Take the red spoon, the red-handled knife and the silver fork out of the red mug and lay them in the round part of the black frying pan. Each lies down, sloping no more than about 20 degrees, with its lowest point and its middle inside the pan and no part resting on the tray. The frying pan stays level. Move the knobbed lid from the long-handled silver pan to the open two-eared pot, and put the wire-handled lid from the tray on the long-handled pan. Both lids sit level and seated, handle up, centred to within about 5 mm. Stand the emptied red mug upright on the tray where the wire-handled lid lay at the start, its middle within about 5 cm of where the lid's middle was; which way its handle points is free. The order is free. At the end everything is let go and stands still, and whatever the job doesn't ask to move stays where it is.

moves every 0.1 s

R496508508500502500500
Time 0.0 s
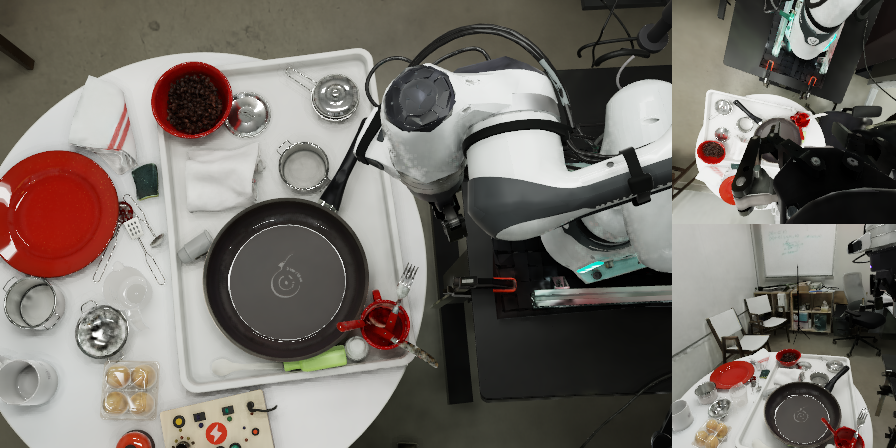C577 R530764314519598496535489407088e635672326

R493515516501504501500
R488525526501506502500
R484532534501507502500
R483536538502508502500
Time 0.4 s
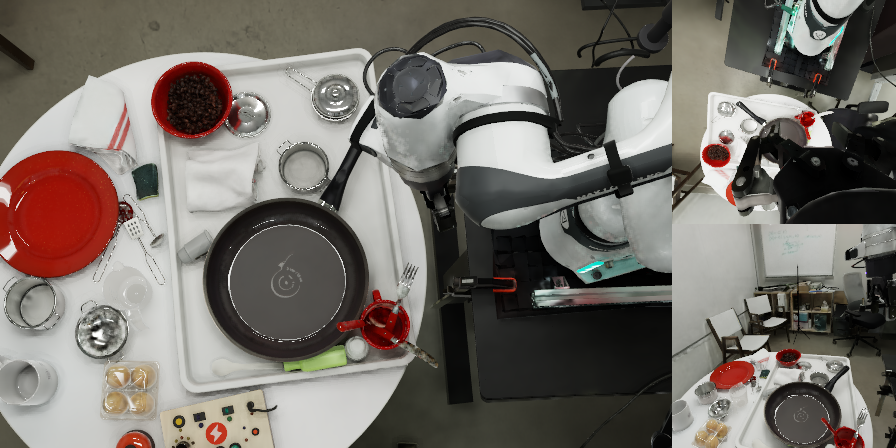C577 R528769319518598495531490406088e633671325

R483538539502507502500
R482538539502507502500
R482537539502506503500
R487528530501504502500
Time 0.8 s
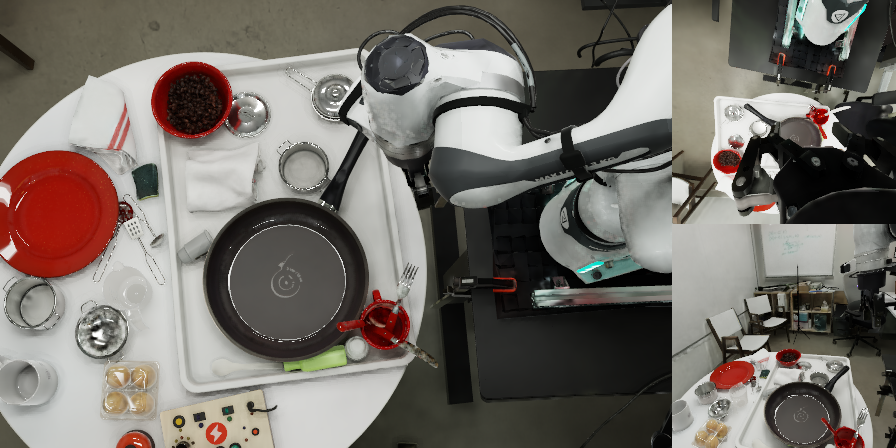C577 R523780330516599495522491403088e624668324

R487528531501504502500
R486529532502505502500
R484532537502506503500
R487526530502504502500
